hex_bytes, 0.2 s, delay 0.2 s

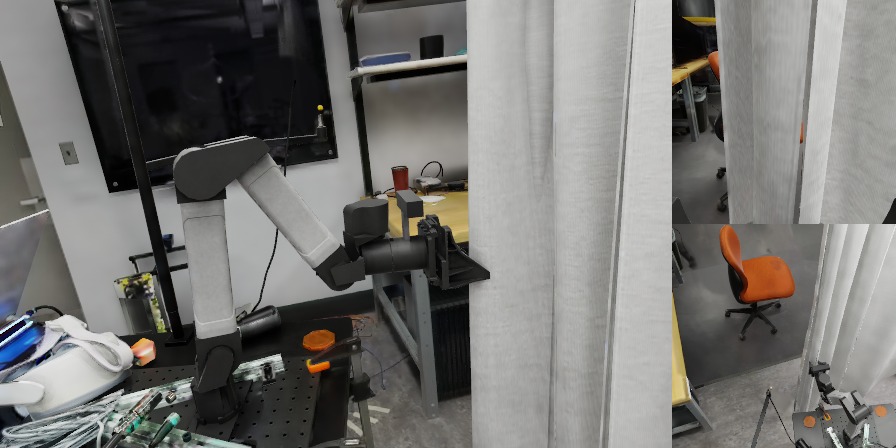R 200 305 667, 100 3 4, 4 -1 -100, 45. Camera 454, -4 28 96, 99 13 0

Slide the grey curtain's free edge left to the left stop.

8115747C57E78057EC4C1
